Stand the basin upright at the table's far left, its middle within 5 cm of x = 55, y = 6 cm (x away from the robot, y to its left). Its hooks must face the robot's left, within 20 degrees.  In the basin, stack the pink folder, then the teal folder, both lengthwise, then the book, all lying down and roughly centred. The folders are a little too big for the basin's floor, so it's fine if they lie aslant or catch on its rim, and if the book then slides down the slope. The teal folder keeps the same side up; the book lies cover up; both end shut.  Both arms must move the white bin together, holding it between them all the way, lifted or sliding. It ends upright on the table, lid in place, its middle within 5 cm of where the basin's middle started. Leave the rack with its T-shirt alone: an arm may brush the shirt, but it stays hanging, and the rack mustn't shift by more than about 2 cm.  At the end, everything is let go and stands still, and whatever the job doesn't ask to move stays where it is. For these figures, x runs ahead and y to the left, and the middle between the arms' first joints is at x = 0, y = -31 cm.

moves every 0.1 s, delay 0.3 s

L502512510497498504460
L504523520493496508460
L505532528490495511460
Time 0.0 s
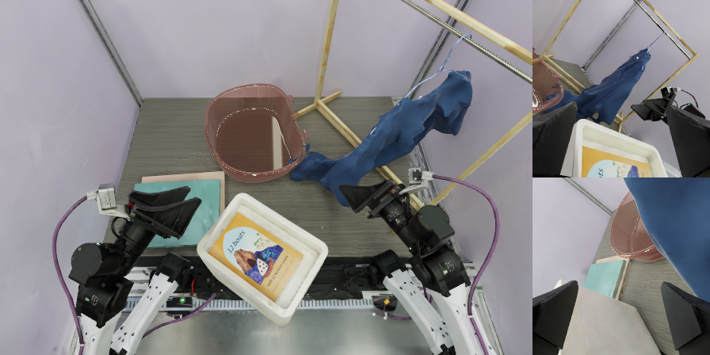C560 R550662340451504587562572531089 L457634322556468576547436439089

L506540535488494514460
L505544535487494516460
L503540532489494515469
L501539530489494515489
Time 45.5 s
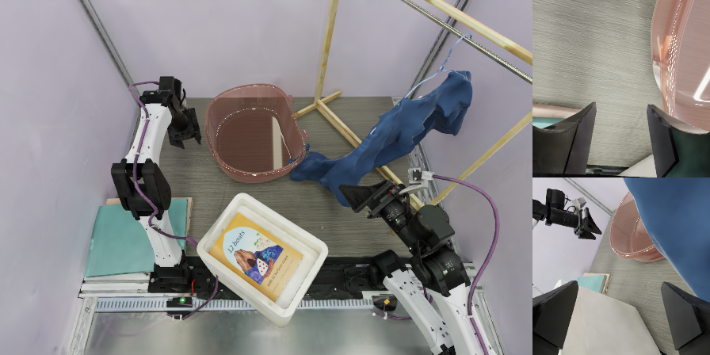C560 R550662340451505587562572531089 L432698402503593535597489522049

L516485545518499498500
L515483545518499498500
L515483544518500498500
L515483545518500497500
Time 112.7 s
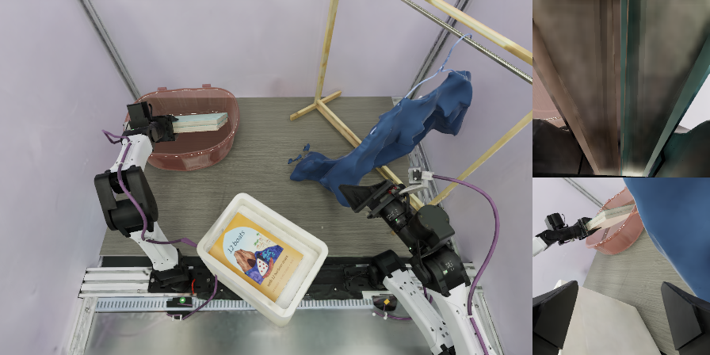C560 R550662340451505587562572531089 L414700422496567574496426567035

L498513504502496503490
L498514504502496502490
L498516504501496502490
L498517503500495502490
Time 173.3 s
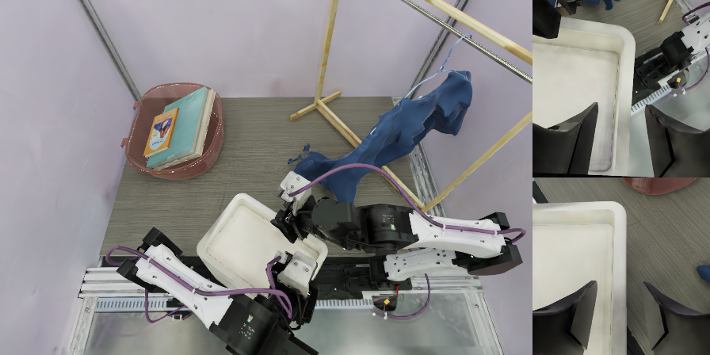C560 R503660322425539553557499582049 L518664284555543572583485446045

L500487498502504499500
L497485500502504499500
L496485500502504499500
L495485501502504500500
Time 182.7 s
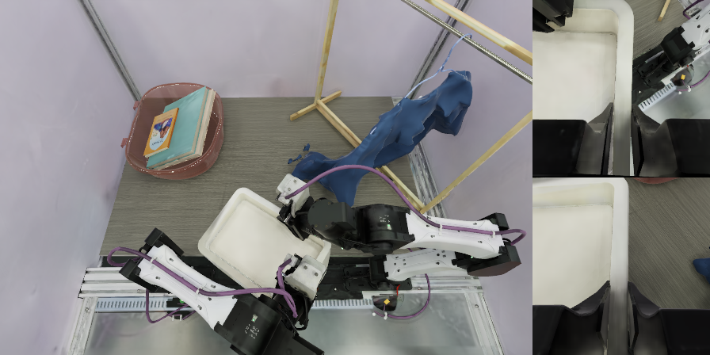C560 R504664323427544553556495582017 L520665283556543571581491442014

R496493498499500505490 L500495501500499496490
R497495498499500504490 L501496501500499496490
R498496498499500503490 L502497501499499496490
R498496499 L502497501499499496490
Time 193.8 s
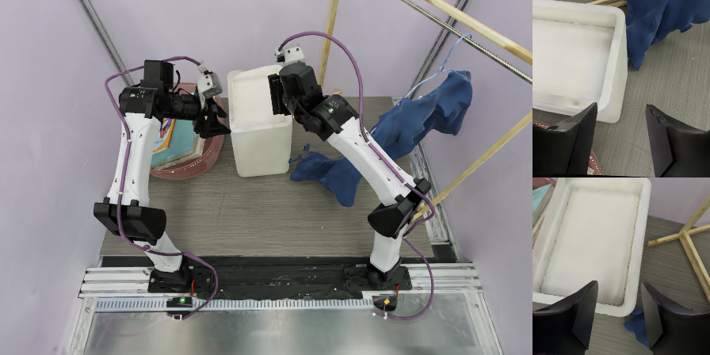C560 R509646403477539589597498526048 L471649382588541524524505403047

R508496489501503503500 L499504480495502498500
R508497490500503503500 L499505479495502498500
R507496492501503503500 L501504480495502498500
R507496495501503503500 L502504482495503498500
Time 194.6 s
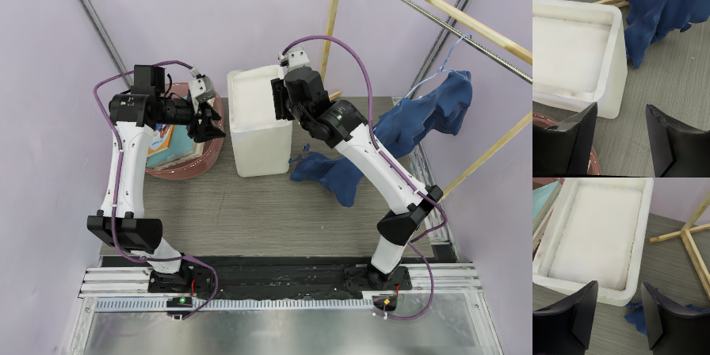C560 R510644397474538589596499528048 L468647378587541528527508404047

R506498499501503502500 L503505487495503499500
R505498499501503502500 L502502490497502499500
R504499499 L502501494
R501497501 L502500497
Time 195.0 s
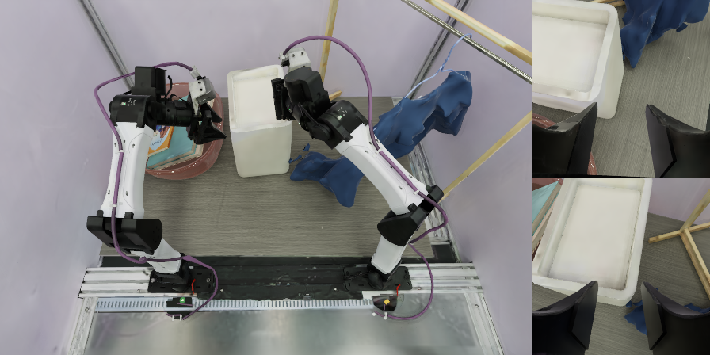C560 R510644397475538589596499527048 L468648376588541526526505404047

R498499502
R497500502
R498501502
R498501502
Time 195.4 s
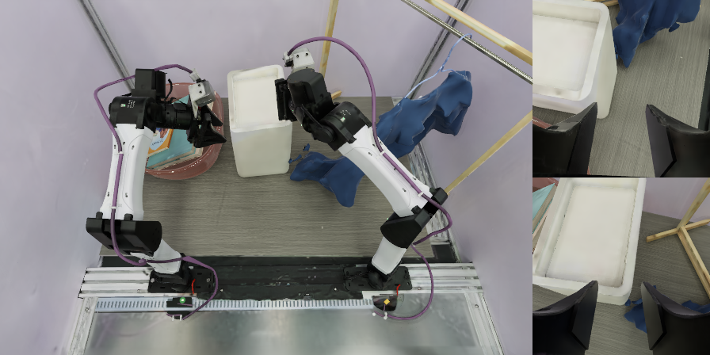C560 R512643396477537590597500525048 L469648374588540524525503403047

R498502501 L500500502
R499502501 L499500502
R499502501 L499500502
R499502501
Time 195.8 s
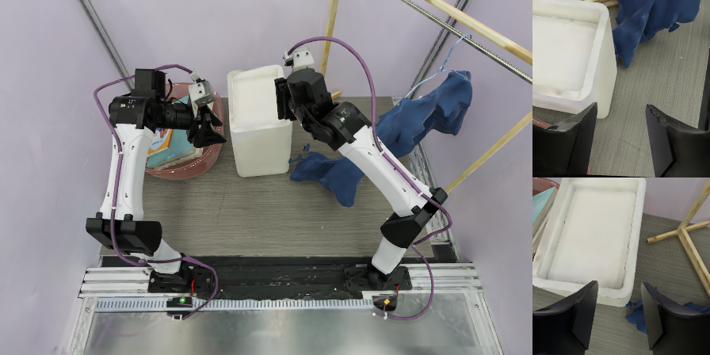C560 R512643396477536590597501524048 L469648374588540524525503403047

R499502500
R499502500
R499502501
R499502501
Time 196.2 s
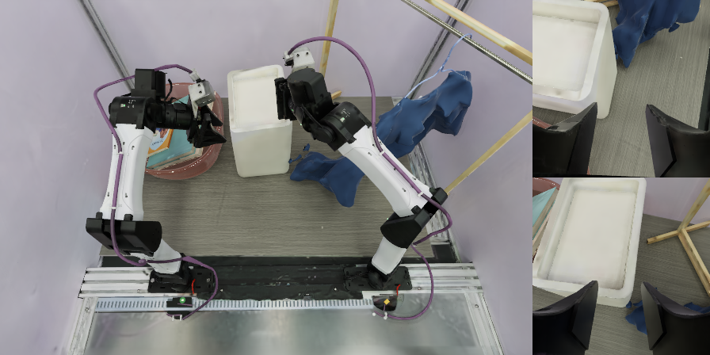C560 R512643396477536590597501524048 L469648374588540524525503403047

R499502500
R499502500
R499502500
R499502500
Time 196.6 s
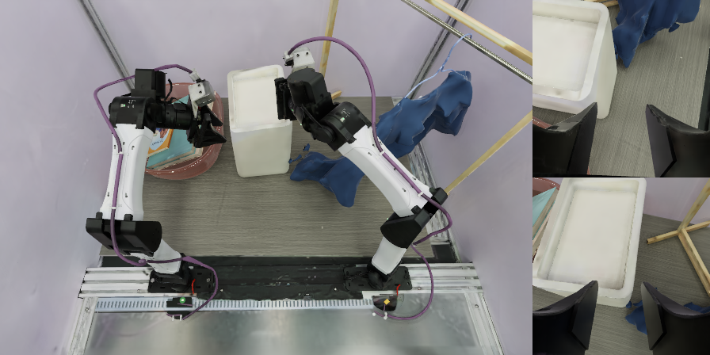C560 R512643396477536590597501524048 L469648374588540524525503403047

R499502500
R499502500
hold
R499502500
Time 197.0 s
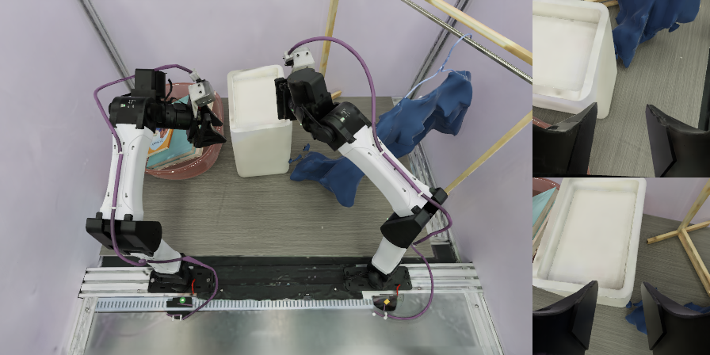C560 R512643396477536590597501524048 L469648374588540524525503403047

done
